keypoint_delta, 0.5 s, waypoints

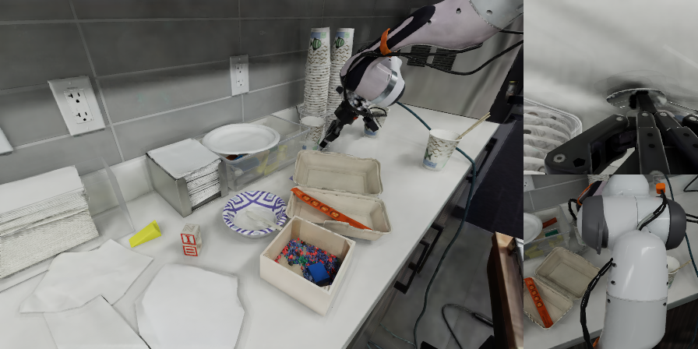R 230 412 856, -46 88 10, -26 -2 -97, 0. Camera 430, 0 54 84, 100 0 0

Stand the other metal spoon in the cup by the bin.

R500506501499497505499498505
